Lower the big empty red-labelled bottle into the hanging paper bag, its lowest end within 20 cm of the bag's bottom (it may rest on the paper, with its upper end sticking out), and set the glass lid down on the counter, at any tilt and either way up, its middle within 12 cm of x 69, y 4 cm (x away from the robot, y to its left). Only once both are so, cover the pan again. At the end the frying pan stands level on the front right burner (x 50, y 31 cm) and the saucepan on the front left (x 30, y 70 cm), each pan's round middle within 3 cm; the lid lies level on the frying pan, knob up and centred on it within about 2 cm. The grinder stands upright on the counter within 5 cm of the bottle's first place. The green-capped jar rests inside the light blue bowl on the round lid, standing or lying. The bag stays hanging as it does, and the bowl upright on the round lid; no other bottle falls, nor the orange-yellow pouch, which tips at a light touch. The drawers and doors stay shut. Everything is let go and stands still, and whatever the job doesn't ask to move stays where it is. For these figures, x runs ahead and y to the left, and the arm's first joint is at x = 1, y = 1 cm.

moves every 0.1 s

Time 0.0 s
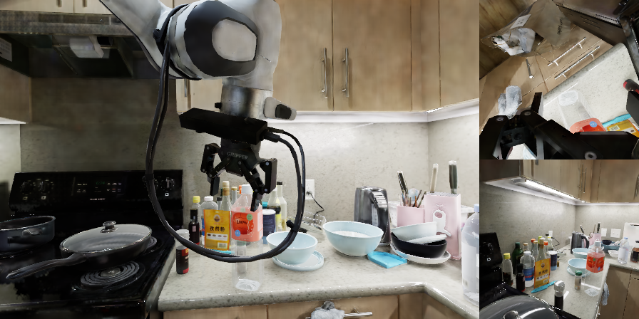C499 R496522364486595527414475544088e426432260

R505499513504497499500
R511497527507494497500
R515496540511492496500
R519495548513491495500
R521495551514491494500
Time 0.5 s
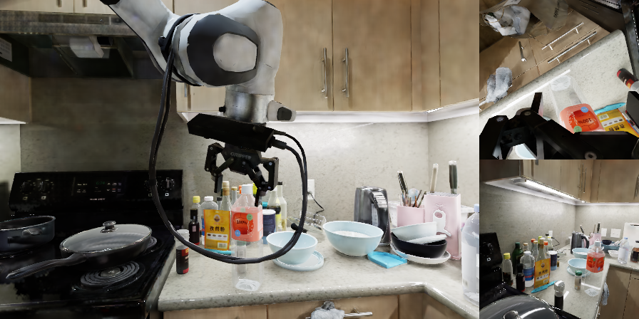C499 R498521373488593536410475535088e428432263

R522494552514492494500
R521494553514492494487
R521493553514492493487
R521493553515492492481
R521493553515492492491
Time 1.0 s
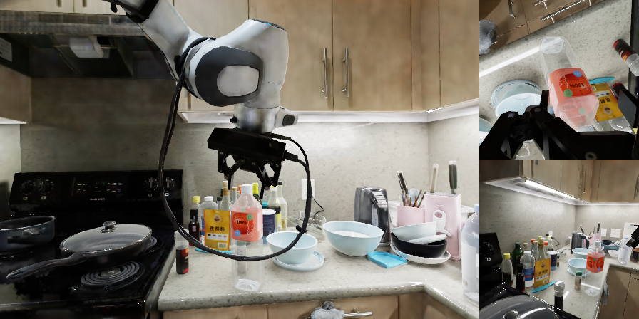C499 R503519390490585551405476521071e433431272

R519492553516492491488
R517491551515493490495
R515492540512495491500
R511491534511495490500
R508489530511495490500
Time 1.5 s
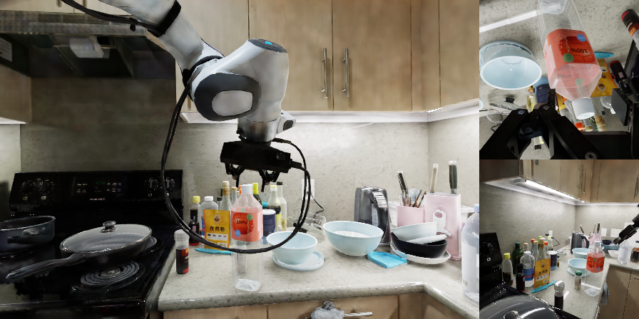C499 R506517405493577564402484509062e435431281

R506488527511496490500
R505489523510497491500
R505492517507498493500
R500489515509498491500
R495485515512498488500
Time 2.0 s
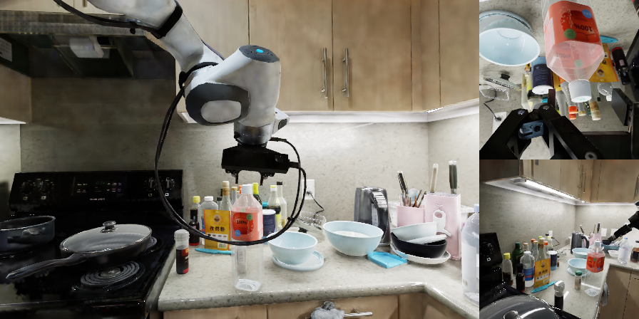C499 R506515411497571571400491504062e435432283

R495488511510498489500
R495493505506499493500
R497495499503500496500
R499494497503500498500
R499494497503500498500
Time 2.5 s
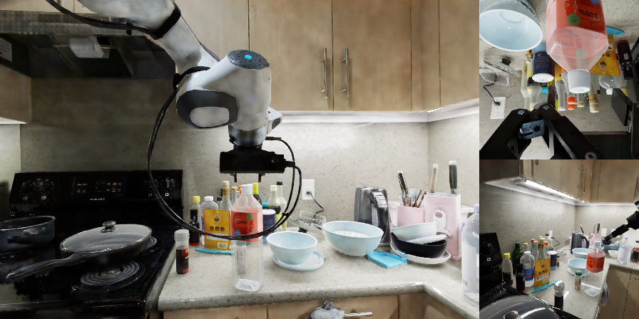C499 R505513414501566575400499502062e435432283

R499494497
R498495497
R498497498
R498498499
hold
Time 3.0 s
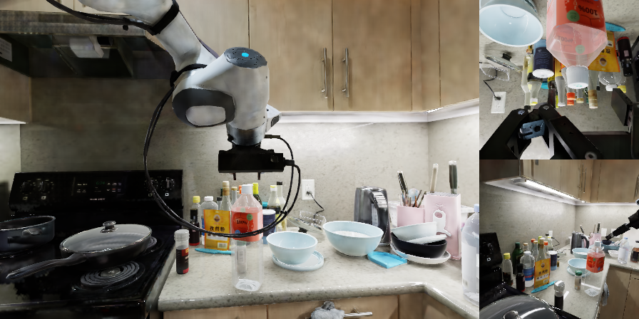C499 R505512413502564577400500502062e435431281

hold
hold
R502501501
R502501501
R502501501
R501501501
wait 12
R501499501
R501508512
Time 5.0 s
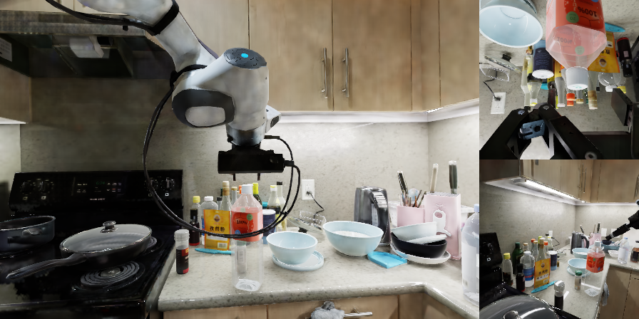C499 R504512413502564577400500502062e435432282

R500517522
R500526532
R502531537
R504527533
R505521527
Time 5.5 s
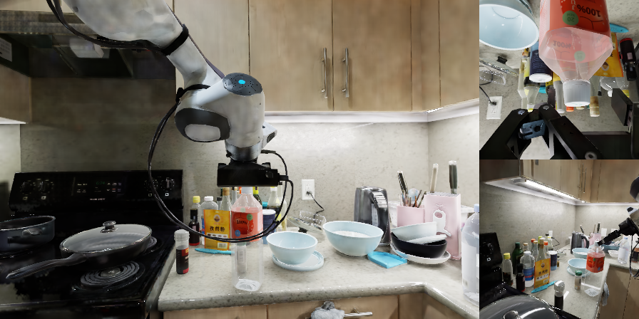C499 R503521423502564577400500503062e434433294

R505514521
R504508517
R503503511500499501460
R501500508501499501460
R499498505501499502460
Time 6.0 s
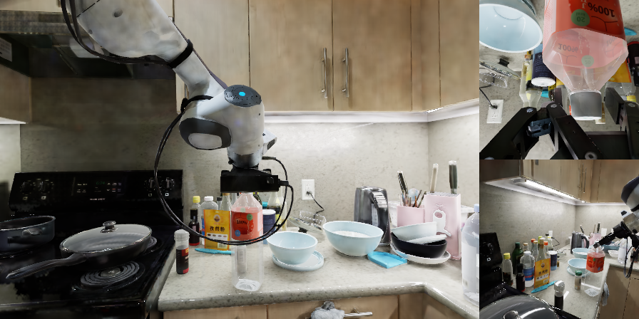C499 R505524427504565576400502504050e434435301

R498498503501499502460
R498498502501498502460
R498500501500498502467
R499501500500499501468
R500501499500499501468
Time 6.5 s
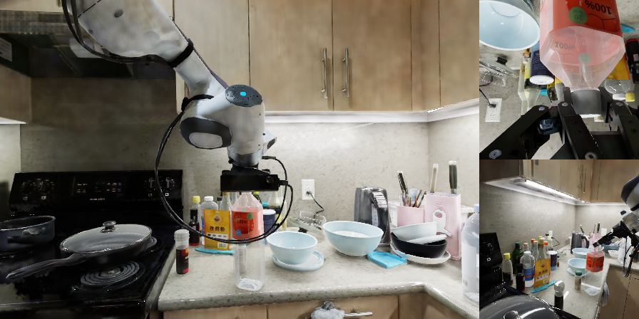C499 R505524428503564577400501503032e434435301

R500501499500499501468
hold
hold
hold
hold
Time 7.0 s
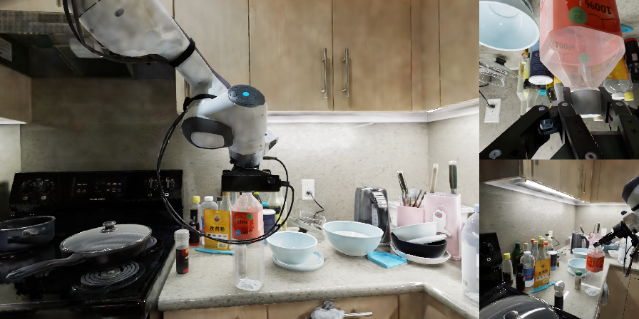C499 R505524428501564577400499502032e435435301

R506485493498500502490
R512469485496500504490
R521469473494501508490
R525472464494502511490
R527480458493503514490
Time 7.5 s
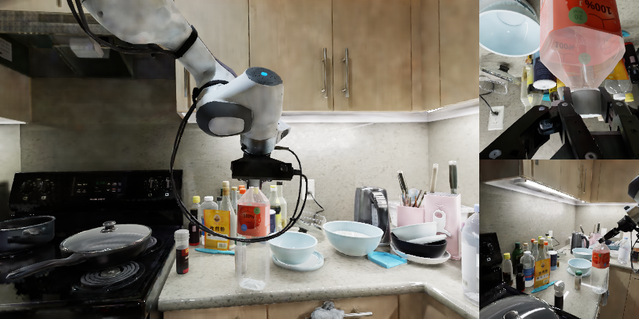C499 R510519423498569573400495502032e436434298

R519487466495503511490
R519496469495503511490
R518503471495503512490
R522509469494503514490
R521507476494503511490
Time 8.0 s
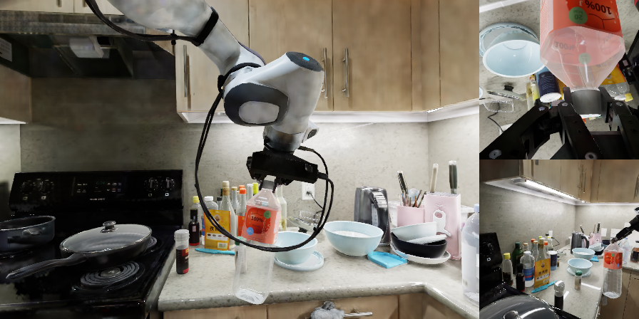C499 R518519409488572569402480504032e439434294

R523515480495504509490
R522523484495504509490
R522527487496504509490
R523532491497504509490
R523535495499504507490
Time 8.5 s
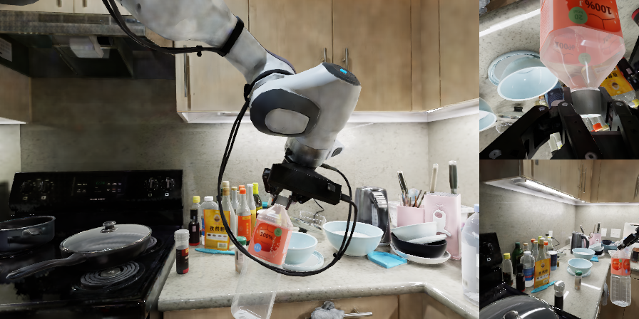C499 R526530400481573565406468509032e443437301

R521538499500503505490
R520540502501503504490
R518540504501503503490
R517540506501503502490
R516540507502502502490
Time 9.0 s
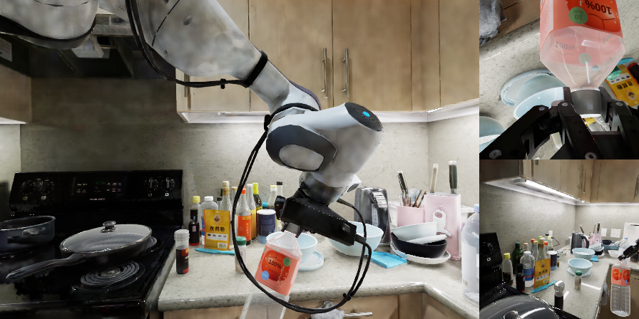C499 R532547399480572566408463512032e449444312

R516539507502502502490
R517539506502502502490
R518539506502502501490
R518539506503502501490
R519539506503502501490
